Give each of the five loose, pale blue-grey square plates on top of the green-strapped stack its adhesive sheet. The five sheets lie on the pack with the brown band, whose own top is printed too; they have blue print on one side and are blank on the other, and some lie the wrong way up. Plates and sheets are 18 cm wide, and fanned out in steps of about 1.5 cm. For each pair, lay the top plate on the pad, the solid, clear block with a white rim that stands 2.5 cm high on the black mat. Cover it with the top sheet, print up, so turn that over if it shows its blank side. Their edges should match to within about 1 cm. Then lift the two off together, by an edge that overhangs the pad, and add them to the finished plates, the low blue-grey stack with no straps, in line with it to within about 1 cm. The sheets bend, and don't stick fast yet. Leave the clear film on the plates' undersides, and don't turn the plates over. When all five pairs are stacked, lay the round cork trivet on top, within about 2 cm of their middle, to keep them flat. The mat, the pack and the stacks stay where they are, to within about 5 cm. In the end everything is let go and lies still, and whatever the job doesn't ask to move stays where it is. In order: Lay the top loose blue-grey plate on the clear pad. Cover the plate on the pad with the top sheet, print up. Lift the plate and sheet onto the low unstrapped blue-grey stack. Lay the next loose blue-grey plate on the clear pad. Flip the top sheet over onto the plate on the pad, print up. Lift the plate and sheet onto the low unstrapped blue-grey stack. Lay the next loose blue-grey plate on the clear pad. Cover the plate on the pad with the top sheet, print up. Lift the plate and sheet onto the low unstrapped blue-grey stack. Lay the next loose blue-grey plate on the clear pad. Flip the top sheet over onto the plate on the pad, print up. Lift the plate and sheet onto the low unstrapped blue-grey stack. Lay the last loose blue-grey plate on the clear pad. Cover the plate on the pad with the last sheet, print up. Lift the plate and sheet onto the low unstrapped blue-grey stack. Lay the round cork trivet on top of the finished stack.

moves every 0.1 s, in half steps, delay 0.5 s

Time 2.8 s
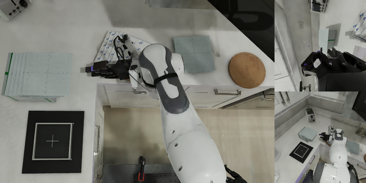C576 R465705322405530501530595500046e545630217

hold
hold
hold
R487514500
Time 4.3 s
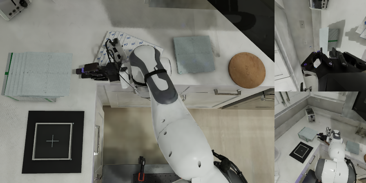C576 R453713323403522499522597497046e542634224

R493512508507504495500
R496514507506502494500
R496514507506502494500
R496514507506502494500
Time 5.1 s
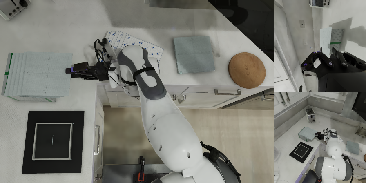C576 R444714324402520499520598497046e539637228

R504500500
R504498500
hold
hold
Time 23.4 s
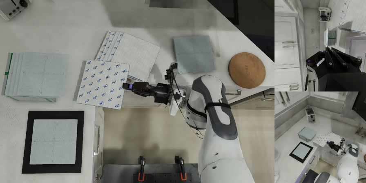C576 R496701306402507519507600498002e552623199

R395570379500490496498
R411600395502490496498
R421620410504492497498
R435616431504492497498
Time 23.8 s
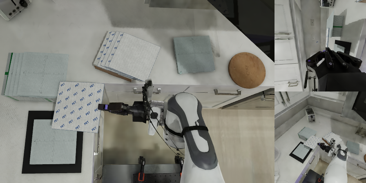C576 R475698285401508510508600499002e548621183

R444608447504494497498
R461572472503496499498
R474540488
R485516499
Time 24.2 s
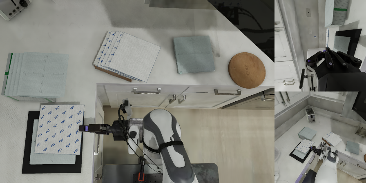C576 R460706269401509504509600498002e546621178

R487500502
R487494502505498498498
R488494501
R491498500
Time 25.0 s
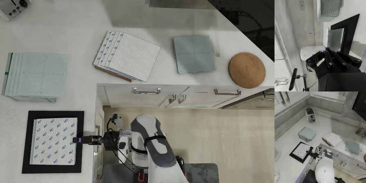C576 R451724259401510501510599498002e543622190

hold
hold
R498512499500500496498
R496526498500498491498
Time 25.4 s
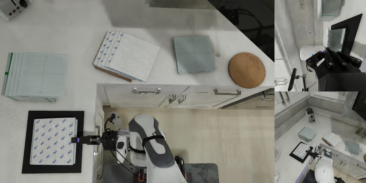C576 R450724259401511500511599499002e542622190

R492538498500498479498
R490546497500496470498
R489544499499496456498
R492536498498496444498
R495522497497496439498
R497508496498498436498
R501502498499498443498
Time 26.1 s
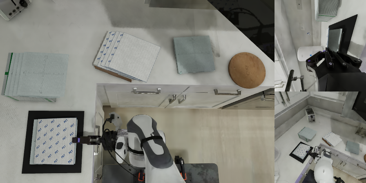C576 R450726259401515501515599500002e542622190

R504500497497500451498
R505502498497502469498
R509504500496502482498
R509508500496502491498
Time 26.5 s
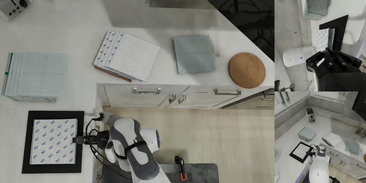C576 R449735259408539500539592501002e541622186

R508508502497502494498
R508508502496500495498
R507508499496500495498
R504506500496500495518
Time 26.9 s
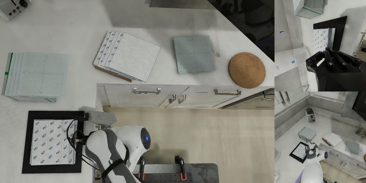C576 R448735258421562500562579502002e541621178

R504504502496500498518
R502502501498500499515
R501500503499500502507
hold
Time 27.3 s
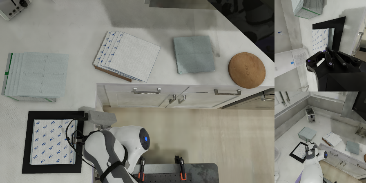C576 R448735259423563500563577502002e541621177

hold
hold
hold
hold
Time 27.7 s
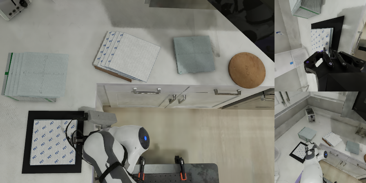C576 R449736258424565499565576501020e541621177

hold
R497498501
R504498500
R514498499
R526498498
R536500497
R541506492501498510510
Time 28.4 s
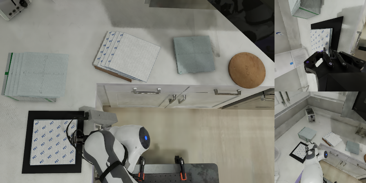C576 R449736259424565499565576500020e541621178

R542510489501498514510
R533514486502500526507
R521518486503500533500
R511520488503500533500
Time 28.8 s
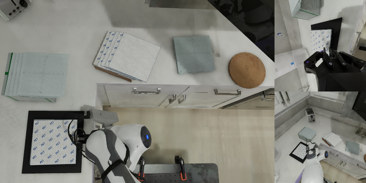C576 R450736260423564499564577499020e541621178

R505524491503500531500
R501518494502502522500
R499512493502500513500
R499506493501500507500
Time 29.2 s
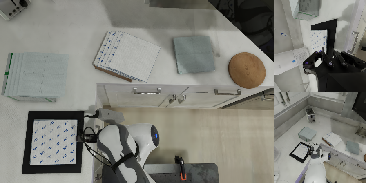C576 R455737260418558499558582499031e542621180

R498500492
R498496495
R498498495
R501500494
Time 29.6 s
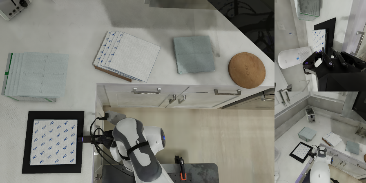C576 R456739259411547500547588499031e542621185

R501502494
R503502495
R502500496
hold
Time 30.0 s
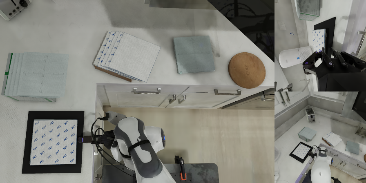C576 R456740259410544499544590499031e542622187

hold
hold
R487498500
R473500499
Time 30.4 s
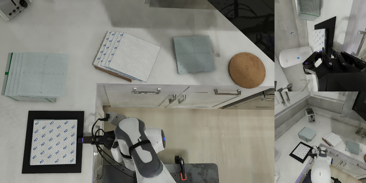C576 R456740259410544500544590499031e542622187

R458500498
R445502497
R444504499
R448510504
R462514507501500494500
R475514509501500494500
R484514509501500494500
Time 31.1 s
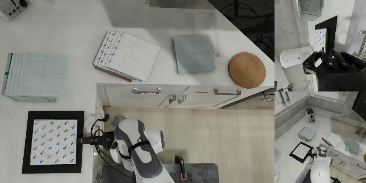C576 R454739258409542500542591499031e541622187

R486514509501500494500
R488514509501500494500
R488512509501500494500
R487510507500500496470
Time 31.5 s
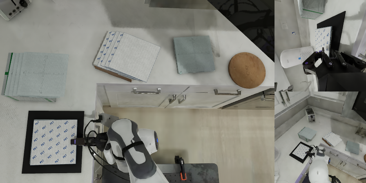C576 R448738257409541500541591499031e540622188

R489508503499500497470
R495504502499500497474
R499502502500500500483
R502500501500500500489
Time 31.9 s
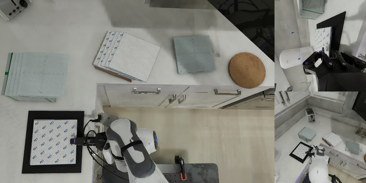C576 R448739258409542500542591499031e540622189

R503500499500500500489
R503500499500500500489
hold
hold
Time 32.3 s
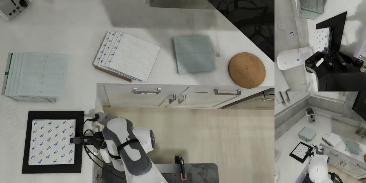C576 R446740259410544500544590500011e539622191

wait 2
R503482499501500510490
R501464498500500521490
R503432499501502537490
R505408498500502546490
R520390504500504546491
R534376509502508542492
R564366521503516531494
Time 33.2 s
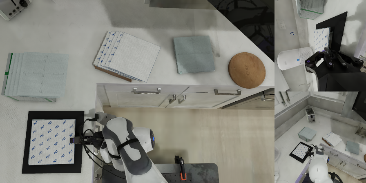C576 R446740259410543500543590500011e539622191

R587360529504522522494
R617366540501532514494
R637372545501538510494
R656400548499542506494
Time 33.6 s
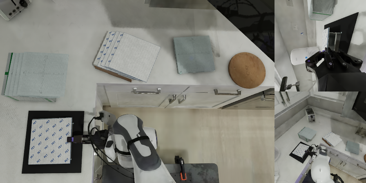C576 R445730260403525500525597498006e541622189

R669430553498546504495
R676462557497548501495
R678484562496548500495
R676498566496548500495
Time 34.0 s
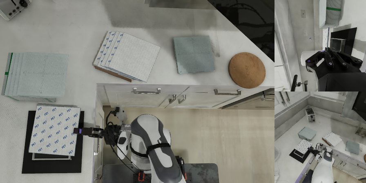C576 R456714269402516513516599498006e545621178

R674504569496548500495
R672506573496548500495
R671506574496548500495
R671506579498548499495
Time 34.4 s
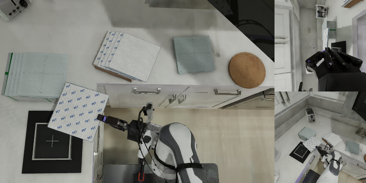C576 R480704281408514537514599496006e548623162

R669506587500550500495
R670508594500550500495
R672512598500550500495
R675514601498550499495
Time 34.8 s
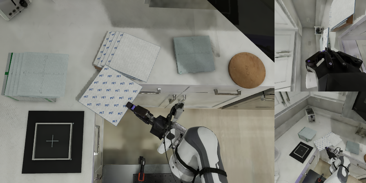C576 R503705291419516557514599491006e548624159

R676516604498550499495
R676518604498550499495
R677520605499550497495
R670530601499546497495
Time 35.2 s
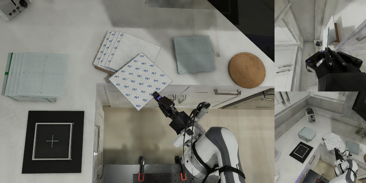C576 R532707304440518578511598485006e547623163

R663538597499544497495
R640542585499538497495
R621542575499532497495
R581528553501520498495
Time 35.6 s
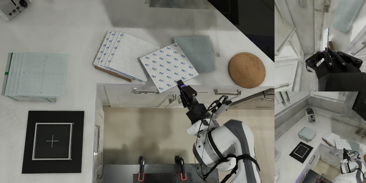C576 R557709317463520591506598481006e550621174

R552512535501512498495
R530498521501506498495
R521488511
R517484507
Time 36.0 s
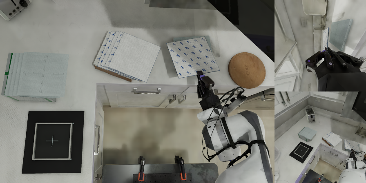C576 R578715328484521596502598479006e554622188

R513484505
R512488504
R509492500
R505496498
